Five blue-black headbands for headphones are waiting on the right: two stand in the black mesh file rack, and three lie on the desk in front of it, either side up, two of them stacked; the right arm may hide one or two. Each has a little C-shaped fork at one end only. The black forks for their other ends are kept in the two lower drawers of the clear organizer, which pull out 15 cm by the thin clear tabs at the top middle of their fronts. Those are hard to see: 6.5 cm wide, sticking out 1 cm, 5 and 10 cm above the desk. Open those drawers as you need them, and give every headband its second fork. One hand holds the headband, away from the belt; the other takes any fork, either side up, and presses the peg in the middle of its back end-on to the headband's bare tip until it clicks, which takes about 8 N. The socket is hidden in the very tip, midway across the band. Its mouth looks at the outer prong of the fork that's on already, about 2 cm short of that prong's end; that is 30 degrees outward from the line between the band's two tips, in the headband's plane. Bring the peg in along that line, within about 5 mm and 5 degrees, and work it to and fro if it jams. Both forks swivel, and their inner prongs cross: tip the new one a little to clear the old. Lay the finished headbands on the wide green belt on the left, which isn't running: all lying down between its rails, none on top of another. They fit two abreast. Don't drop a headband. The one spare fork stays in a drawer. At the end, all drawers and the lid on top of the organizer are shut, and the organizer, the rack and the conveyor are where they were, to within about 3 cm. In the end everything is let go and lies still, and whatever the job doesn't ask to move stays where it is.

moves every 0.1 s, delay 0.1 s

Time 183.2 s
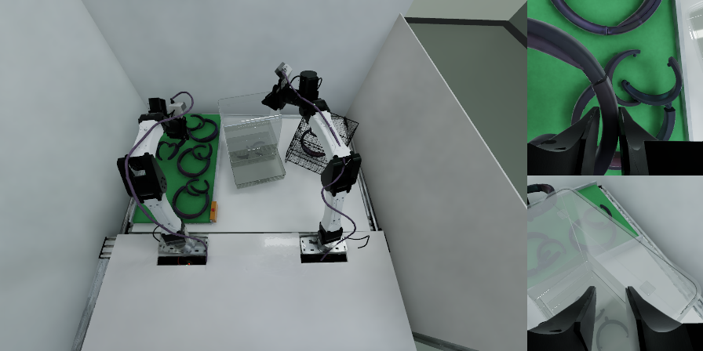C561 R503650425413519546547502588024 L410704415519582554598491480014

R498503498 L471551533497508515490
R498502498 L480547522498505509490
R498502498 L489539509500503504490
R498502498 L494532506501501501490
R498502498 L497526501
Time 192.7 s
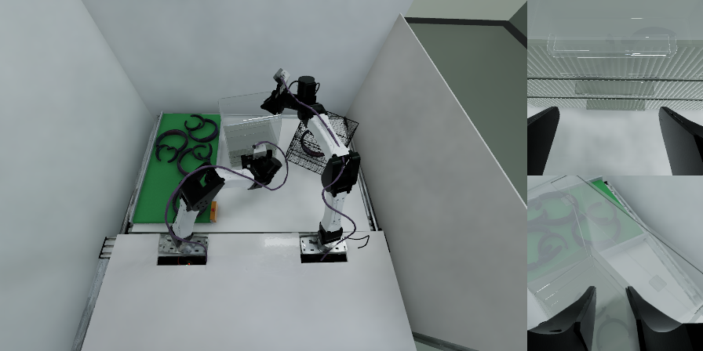C561 R502655424412519543544501590024 L494715394475531592596501526089

R516640475449506483500 L506533509
R516639475450506483500 L507541513499503501500
R516639475450506483500 L503535513497502502500
R516640475449506483500 L498524513497502502500
R516640476450506483500 L498512511
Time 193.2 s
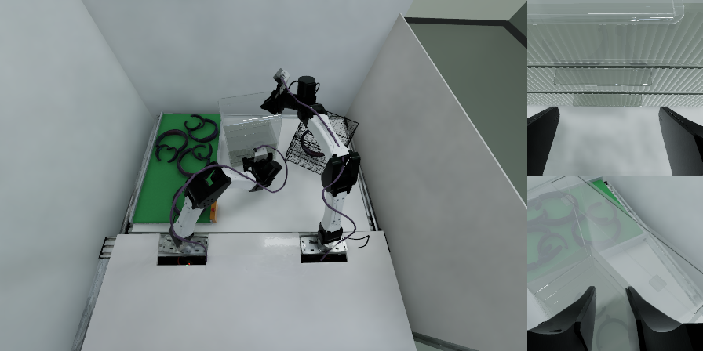C561 R502655424412519543544501590024 L494724396475531592597501526089

R516641476449506483500 L500508509
R516640475449506483500 L503509506
R516639475450506483500 L504509505
R516640475449506483500 L504509504
R516640475449506483500 L503509504
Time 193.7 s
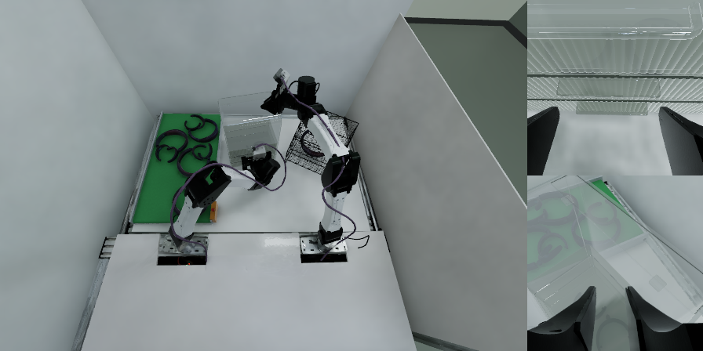C561 R502655424412519543544501590024 L494723398475531592597501526089

R516640476449506483500 L503509504
R516640475449506483500 L502508503
R516639475450506483500 L501506503
R516639474450506483500 L502500502
R516640475449506483500 L503497502
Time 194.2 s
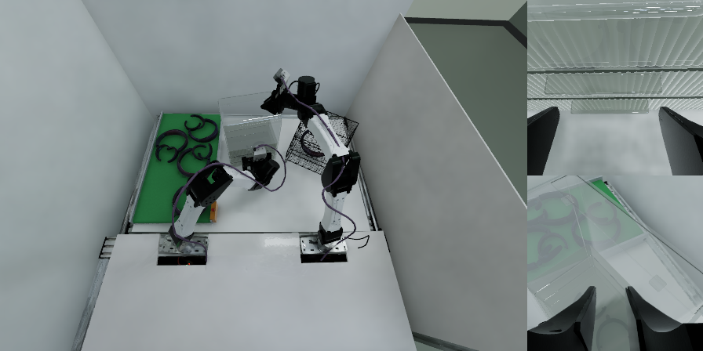C561 R502655424412519543544501590024 L494727398476532592597503524089

R516640475449506483500 L502496502
R516640476449506483500 L502496501
R516640475449506483500 L501497501
R516640475449506483500
R516640475449506483500
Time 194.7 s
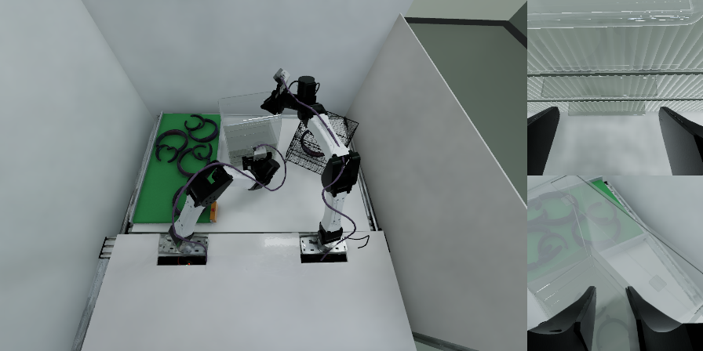C561 R502655424412519543544501590024 L495726399477532592597502524089

R516640475449506483500
R516640475449506483500
R516640475449506483500
R515639471448505483500 L499500502501500500493
R514638468447504484500 L499500505501500500493
R514638468447504484500 L499500505500500500489
R514640468446504484500 L498501504500499500494
R515640473448505483500 L498502502500500500473
R516641476449506483500 L498502501500499501476
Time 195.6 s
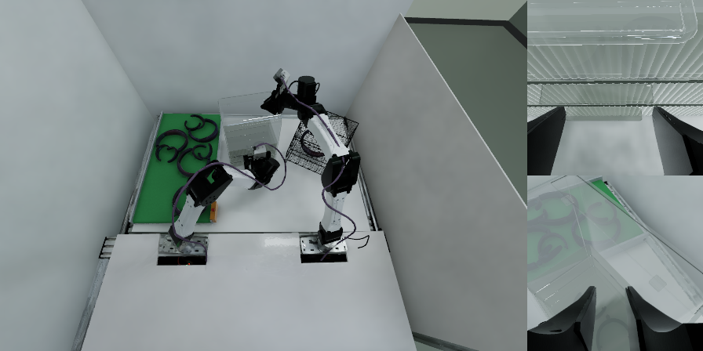C561 R502655424412519543544501590024 L494725399476531592597503524071

R518643483452508482500 L499501501500499500482
R520645489454510481500 L502501502500500498489
R524643494456512480500 L501501492501499498489
R527641499459515480500 L501501483501497497489
R527640498459515480500 L502503471501497498490
R525641497458514480500 L500505460501495498490
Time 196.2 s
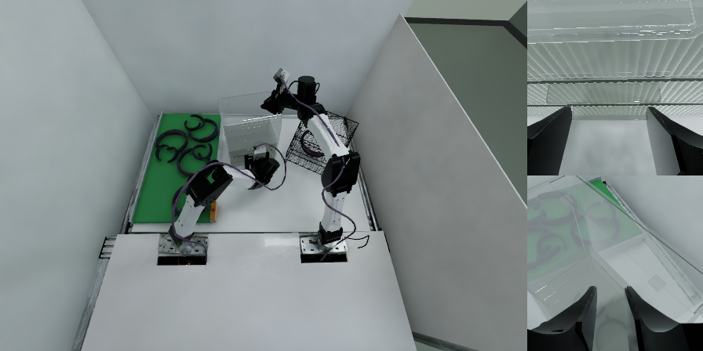C561 R502655425412519544545501589023 L494725399475531592597504525066

R523640492457512481500 L503504444501495498490
R521639487455510482500 L505503432501496498490
R519639483453509482500 L505506429500497499490
R518638480452508483500 L504509430
R518638479452508483500 L502508438500498500490
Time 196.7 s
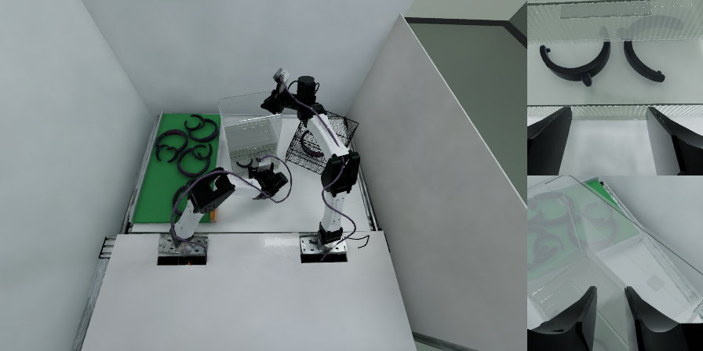C561 R502655425412519545545500589023 L500725379474529592596504526066

R518638478452508483500 L501508446
R518639479452508483500 L500508453
R519641481452508483500 L501507457499499499490
R519641482452508482500 L501507462
R519640482452508483500 L502507466
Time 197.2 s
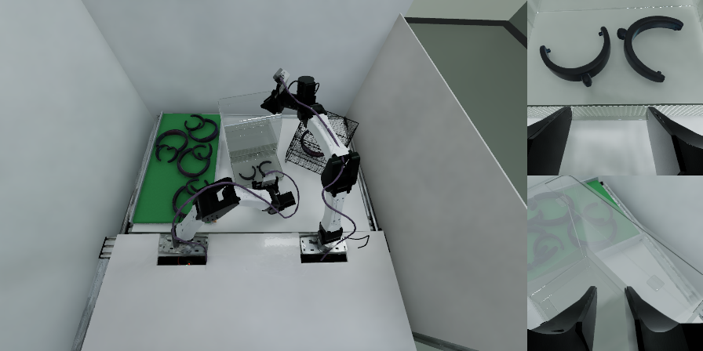C561 R502655425412518545545500589023 L503725365474530592596504526066

R519640481452508483500 L503505472499500498490
R520640481452508482500 L504504476499501497490
R510589487469504490500 L502503482498502497490
R501539492485499498500 L504501487498503496490
R502517496492500499500 L501502491498503496490
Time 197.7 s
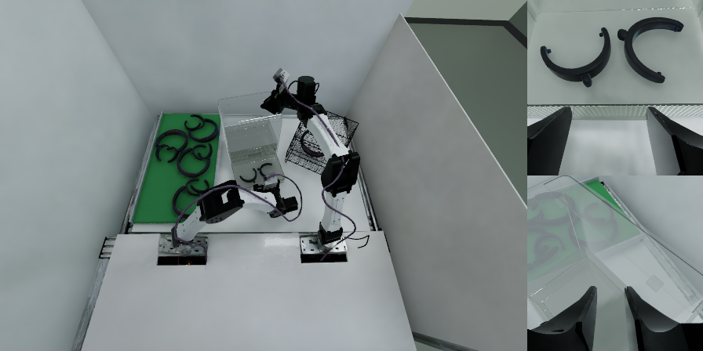C561 R502655425412518544545500589023 L504725363473529592596504527066

R502494499499500501500 L497503495498502497490
R503497499 L497503494498502497490
R503498499 L498503494498501497490
R503500500 L500503493498502497490
R503501500 L500503493498501497490
